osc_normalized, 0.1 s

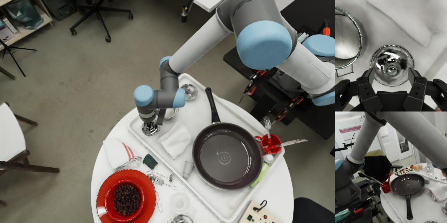R 597 -324 45, 0 0 -100, 81 58 0, 60. Camera 795 44 1017, -28 -33 -90, -74 67 -1

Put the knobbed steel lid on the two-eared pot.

[-0.001, -0.003, 0.002, 0.000, 0.000, 0.000, -0.43]
